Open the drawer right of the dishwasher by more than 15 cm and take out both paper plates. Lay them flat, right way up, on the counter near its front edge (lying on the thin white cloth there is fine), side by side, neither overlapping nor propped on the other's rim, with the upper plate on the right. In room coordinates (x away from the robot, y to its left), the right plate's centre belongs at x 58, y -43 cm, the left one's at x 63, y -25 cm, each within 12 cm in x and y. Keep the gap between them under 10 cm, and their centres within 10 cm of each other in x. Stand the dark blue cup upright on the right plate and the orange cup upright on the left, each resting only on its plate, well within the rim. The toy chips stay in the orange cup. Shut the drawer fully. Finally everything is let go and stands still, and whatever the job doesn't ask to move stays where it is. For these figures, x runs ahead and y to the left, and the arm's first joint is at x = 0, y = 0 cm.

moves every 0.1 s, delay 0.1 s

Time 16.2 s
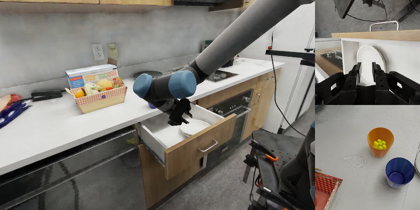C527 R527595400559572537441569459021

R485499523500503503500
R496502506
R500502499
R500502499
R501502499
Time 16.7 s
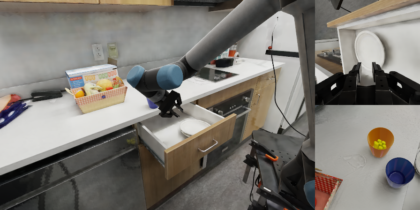C527 R521595409558574534436567462021

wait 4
R500518504501500498500
R503557512503500495500
R509590516505500492500
R512584511504500492500
R508545504502500495500
R503512501
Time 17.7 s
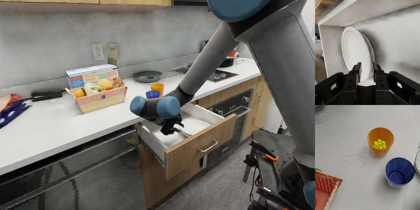C527 R524623414564567537442574465021

hold
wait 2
R504503503
R508507505
R507507505
R507507504
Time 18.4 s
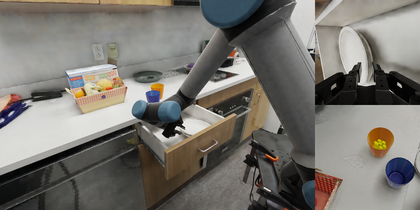C527 R526624415564567538442574466021

R508507505
R509509505
R508508505
R507508504
R508507504
